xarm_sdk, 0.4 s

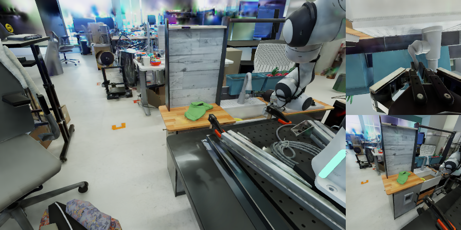R 743 -356 83, 98 6 -20, -5 99 10, 11. Camera -139 415 497, 85 -22 -49, -25 -97 0
arm.set_servo_cartesian([742.9, -355.8, 83.2, 153.5, 77.2, 156.7])
arm.set_gripper_position(111)

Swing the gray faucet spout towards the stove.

arm.set_servo_cartesian([736.9, -356.2, 78.5, 153.7, 76.7, 156.5])
arm.set_gripper_position(259)
